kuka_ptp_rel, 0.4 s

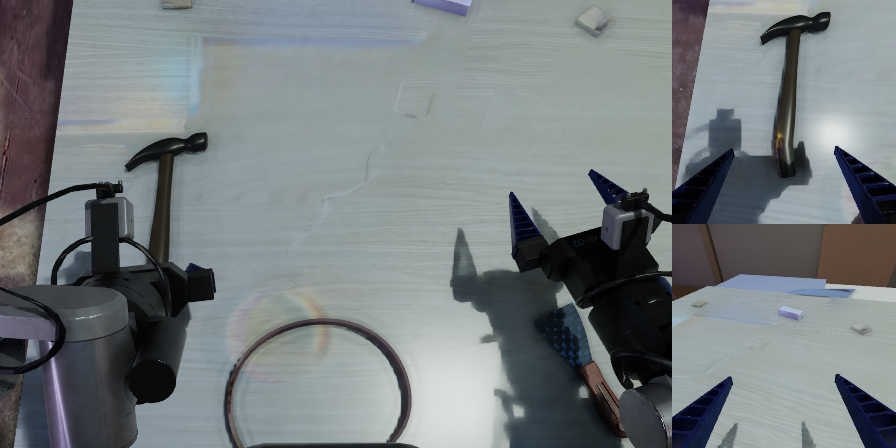R joints 4 -37 -30 -137 -60 56 -95, 439 -312 192, 93 27 -25, 28 -96 1, 103. L joints -68 65 -40 -145 64 108 -4, 349 173 135, 54 7 -84, 12 -99 0, 103. Camera 146 -5 902, 33 -6 -94, -1 -100 6

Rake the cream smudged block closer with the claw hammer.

L: PTP_REL {A1 4.81, A2 -0.65, A3 -5.67, A4 -2.16, A5 -8.92, A6 -2.16, A7 -1.65}
L: GRIP(65.0)
